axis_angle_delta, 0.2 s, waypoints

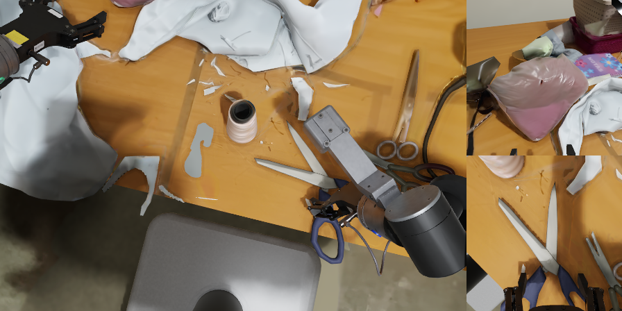R 308 -127 33, 18 19 -97, 73 -69 0, 69. L 465 305 129, 78 -26 -57, -31 -95 2, 70. Camera 214 9 764, 15 4 -99, 24 -97 -1

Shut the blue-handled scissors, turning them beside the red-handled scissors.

right position: 0.1 0.2 -0.5; gripper: 7.0
